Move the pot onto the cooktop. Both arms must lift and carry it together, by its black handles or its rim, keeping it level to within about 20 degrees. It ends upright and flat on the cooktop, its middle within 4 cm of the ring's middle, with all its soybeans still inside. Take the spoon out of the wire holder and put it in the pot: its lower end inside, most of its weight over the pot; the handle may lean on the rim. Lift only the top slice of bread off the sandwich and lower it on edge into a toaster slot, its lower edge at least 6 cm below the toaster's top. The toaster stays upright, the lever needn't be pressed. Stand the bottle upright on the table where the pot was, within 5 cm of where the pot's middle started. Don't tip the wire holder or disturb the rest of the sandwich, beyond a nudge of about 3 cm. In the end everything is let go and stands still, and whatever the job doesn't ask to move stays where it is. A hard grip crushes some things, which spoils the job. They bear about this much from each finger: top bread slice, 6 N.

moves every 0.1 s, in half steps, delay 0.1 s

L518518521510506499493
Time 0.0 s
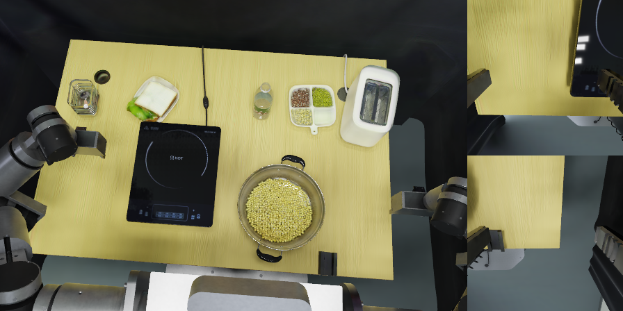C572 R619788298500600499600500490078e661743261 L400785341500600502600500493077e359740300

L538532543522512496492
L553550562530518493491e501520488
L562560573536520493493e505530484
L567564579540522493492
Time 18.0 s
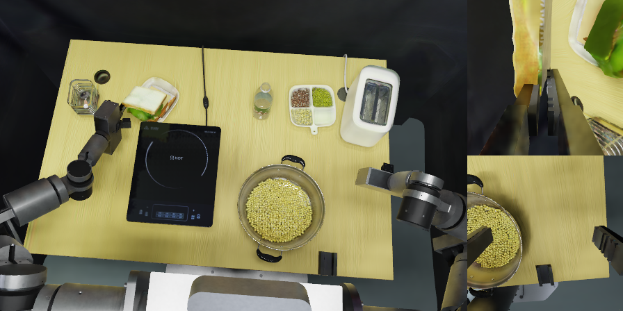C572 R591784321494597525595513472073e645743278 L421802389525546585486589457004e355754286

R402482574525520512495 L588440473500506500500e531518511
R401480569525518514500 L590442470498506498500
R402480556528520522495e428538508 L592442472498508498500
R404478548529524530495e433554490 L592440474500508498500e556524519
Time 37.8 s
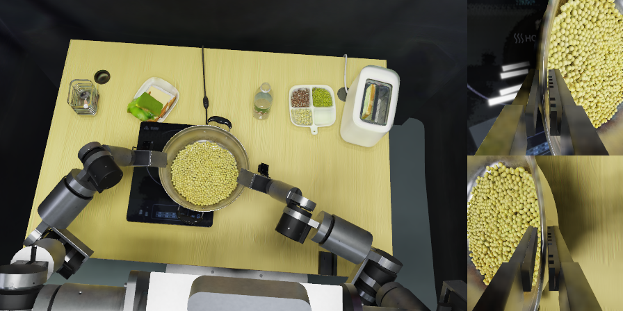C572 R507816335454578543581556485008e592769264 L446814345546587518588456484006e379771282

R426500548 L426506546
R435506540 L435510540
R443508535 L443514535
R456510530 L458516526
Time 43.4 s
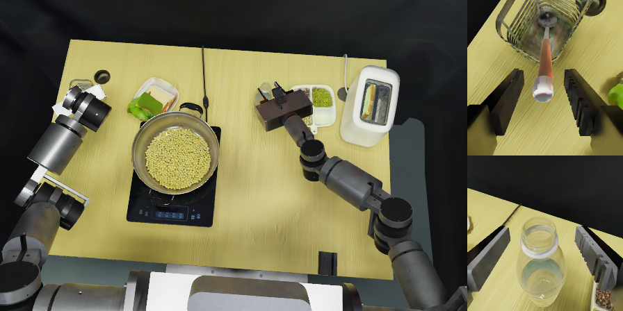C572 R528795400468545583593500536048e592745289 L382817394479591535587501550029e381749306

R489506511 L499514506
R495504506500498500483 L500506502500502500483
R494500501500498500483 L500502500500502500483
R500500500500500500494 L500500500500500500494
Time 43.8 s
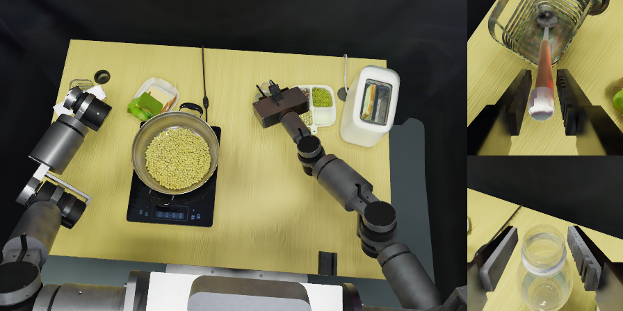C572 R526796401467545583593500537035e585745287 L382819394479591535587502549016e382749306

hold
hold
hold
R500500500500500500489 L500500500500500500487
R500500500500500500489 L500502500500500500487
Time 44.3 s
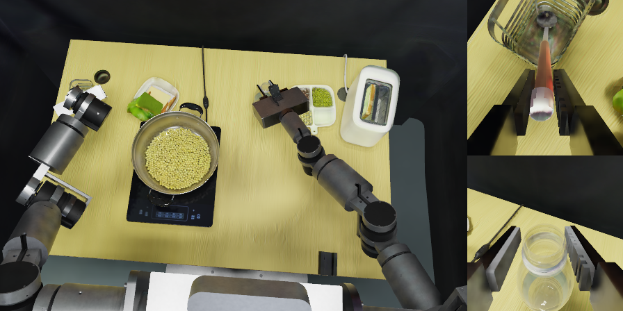C572 R526796401467545583593500537026e585745287 L382819395479591535587502549010e382749306

L500500500500500500490
L500500500500500500491
L500500500500500500491
R500500500500500500506
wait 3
R500490498 L502488498
R502482496 L502476496
R505474490 L505458490
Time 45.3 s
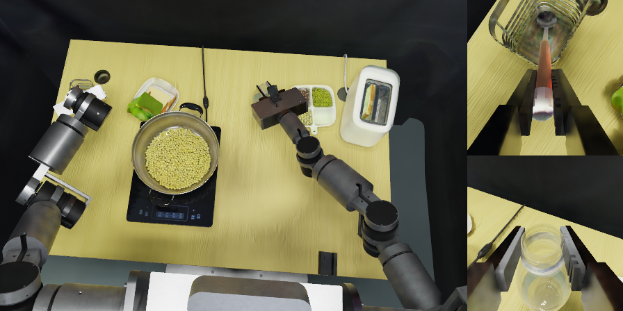C572 R525795400466545583593500538026e589744288 L382816394479591535587502549010e381749306

R506470481 L507444485
R509472467 L508430481
R512474455 L510420477
R515480441 L514420473500504500491
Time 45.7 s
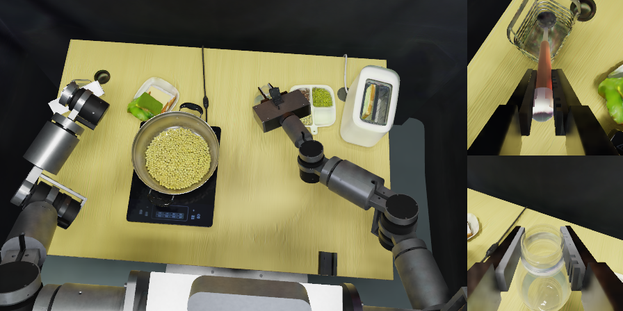C572 R525789394466545583593501538026e599743291 L384804391479591535588502548010e379748305

R516486428 L518424470502510500491
R516494422500498498500e554540471 L529446459504532498491
R517496420e547546464 L540466448506552496491
R517500414498498502500 L547484436508564495491
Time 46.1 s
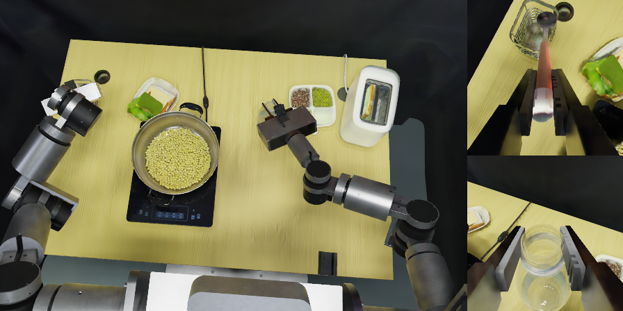C572 R528786376466545582592500539026e612749287 L391789383489590542596499527010e371749301

R517502414 L553492433509572493491
R517504414500498500500 L553498433509574493491
R515502414500496500500 L551498436511574493491
R515502414 L547502440511574493491
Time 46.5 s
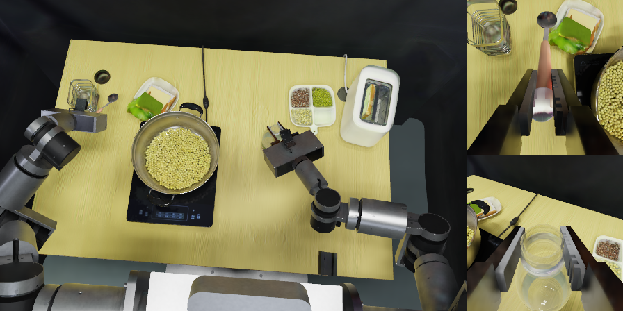C572 R531786360463545581591501540026e620755280 L402787370515587547597495478010e359753290

R515502414500496498500 L543506444509574493491
R515502412 L542508448509574493491e447470466
R515502412500498500500 L542508448509572493491
R515504414500496500500 L540508448509572493491
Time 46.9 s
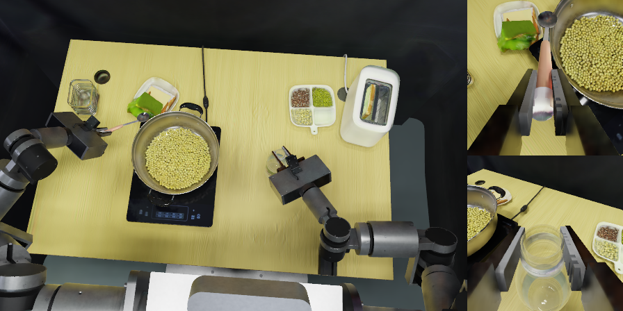C572 R534786339461545580590500543026e626762271 L413788357546582534563496423010e347749281

R515506418 L542508448509574493491
R514510425e513534443 L547514460507560493491
R510512429500498500500e511534439 L552522472506546496491
R509518439 L559540489504526498491
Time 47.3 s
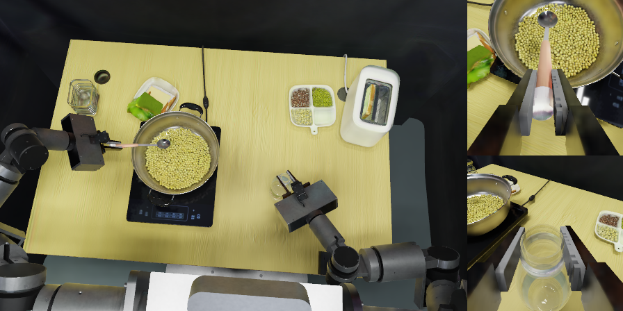C572 R536787323460545580589500545026e629768261 L423792348561578514522500402010e348748283

R508522447 L565550505500510498491
R507522459 L567556510
R505522469 L569558512
R504520482e505512463 L551556508500500502491
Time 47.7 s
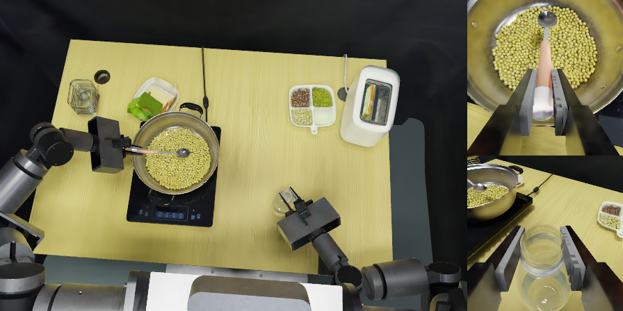C572 R538791314460545580589500545026e631771254 L435803349562578510517500401010e355753286

R501520490e503512466 L533554505500500504491
R499516494 L508552501499500508491
R500512496 L494548499499500508491
R500508498 L486548497499500510491
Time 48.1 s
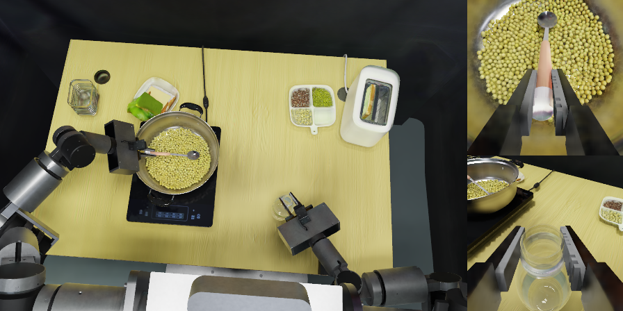C572 R538795312460545580589500545026e631773248 L440814351558580511518501402010e362758288

R500506500 L484548497497500512490
Re501504484 L486548497497500512490
Re500506480 L490546497499500510490
L492532499499500506490
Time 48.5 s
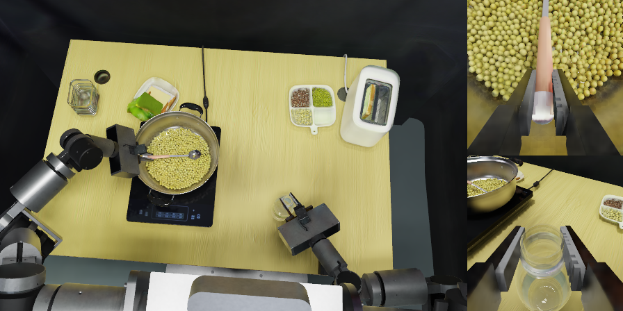C572 R539796312460545580589500545026e632773247 L437825350551585509518500402010e364759288

L494520499498500504490
L498510500
hold
hold
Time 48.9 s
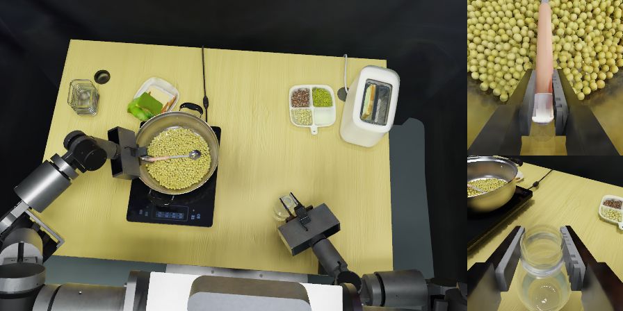C572 R538796312460545580589500545026e631773246 L436828349550586509518500402010e365760288

hold
hold
R500500500500500500517 L500500500500500500514
R500500500500500500517 L500500500500500500511
R500500500500500500505
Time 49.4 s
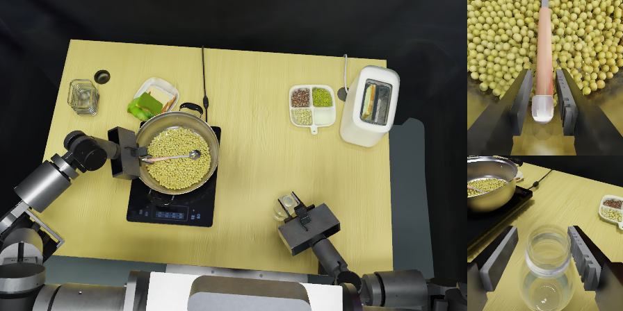C572 R539796312460545580589500545043e631773246 L436828349550586509518500402022e365760288

hold
hold
hold
R500500500500500500518 L500500500500500500506
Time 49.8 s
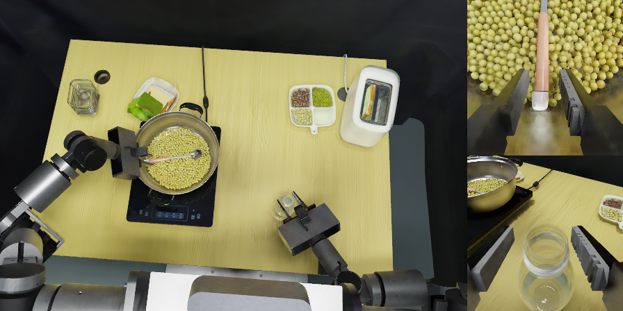C572 R539796312460545580589500545043e631773246 L436828349550586509518500402022e365760288

R500500500500500500518 L500500500500500500506
R500500500500500500505
hold
hold
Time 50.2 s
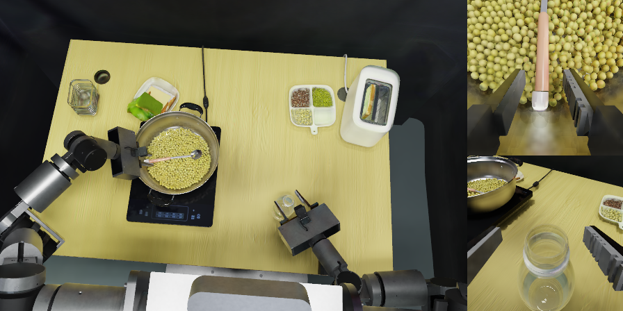C572 R538796312460545580589500545061e632773246 L436828349550586509518500402027e364759288

hold
R505492492 L494486499
R509484483 L488472497
R512476477 L482460498
R518474472 L478452498
R524468474e515504463 L472444496
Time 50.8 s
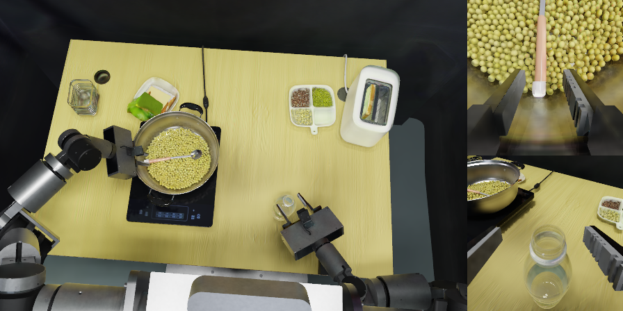C572 R541791308460545579589500545061e632774239 L432821348549587508517499402027e361756288

R532464477e507512411 L468438497
R535468483 L464430499
R533472487 L460424499
R525482490496502504500e356488269 L460430501
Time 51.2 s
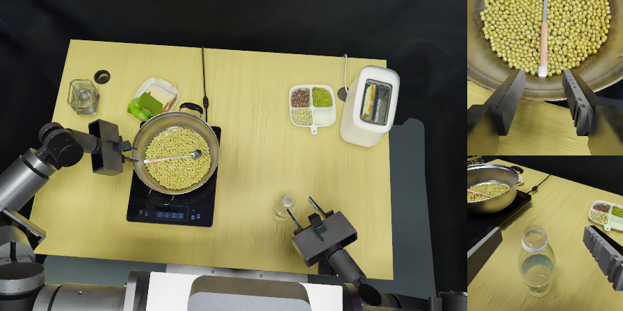C572 R547784304459545580588497547061e626775216 L425806348549587508517499402027e354750288

R524494494499506506500e374468344 L464436501
R512500497499506506500e447480442 L480464500
L494490501
hold
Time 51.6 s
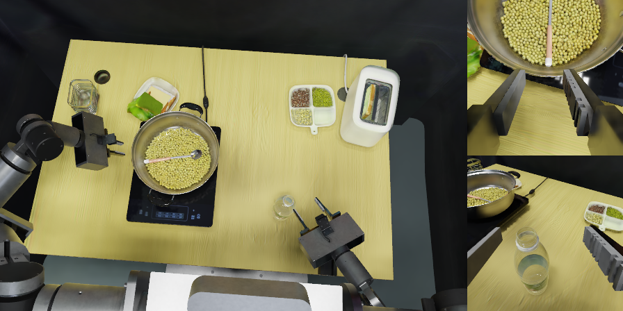C572 R549783304460544581589499545061e610773191 L420797349549587509518500402027e350745289

hold
hold
hold
hold
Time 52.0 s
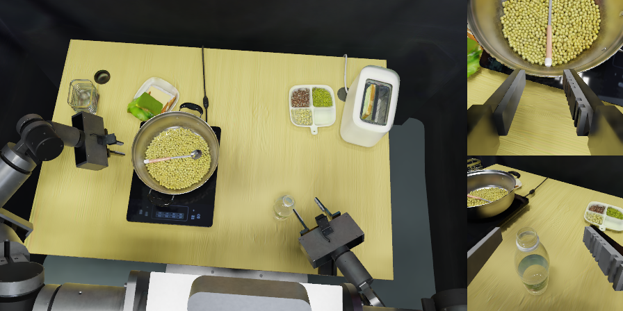C572 R549783304460544581589500545061e610773191 L420797349549587509518500402027e350745289

hold
hold
hold
hold
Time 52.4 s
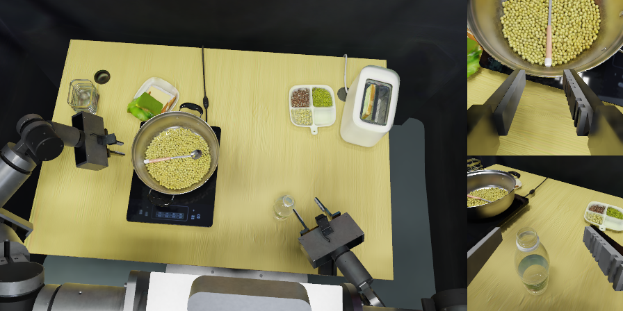C572 R549783304460544581589500545061e610773191 L420797349549587509518500402027e350745289

hold
hold
hold
hold
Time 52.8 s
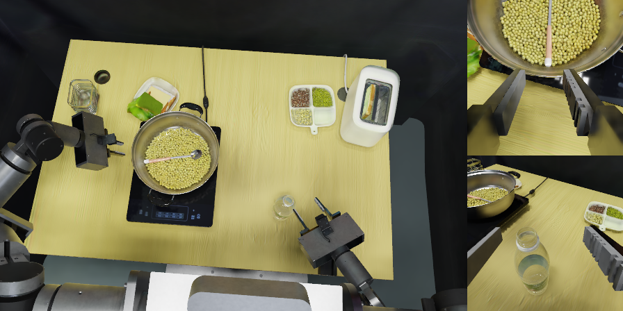C572 R549783304460544581589500545061e610773191 L420797349549587509518500402027e350745289

done
